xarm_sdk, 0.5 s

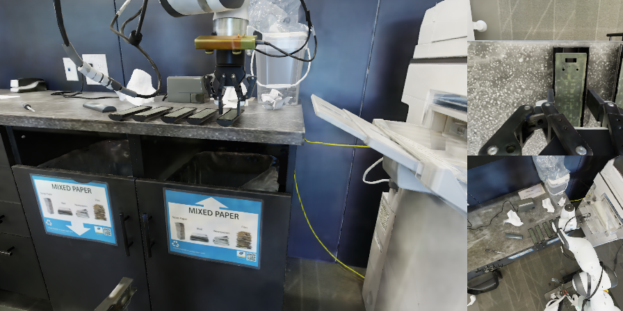R 716 -109 28, -5 0 -100, 2 100 0, 47. Camera 26 -262 149, 92 19 -33, 20 -98 1
arm.set_servo_cartesian([715.8, -109.3, 28.4, 179.8, -2.8, 178.7])
arm.set_gripper_position(449)

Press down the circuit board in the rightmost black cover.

arm.set_servo_cartesian([721.8, -110.0, 45.3, 179.9, -0.9, 179.0])
arm.set_gripper_position(416)
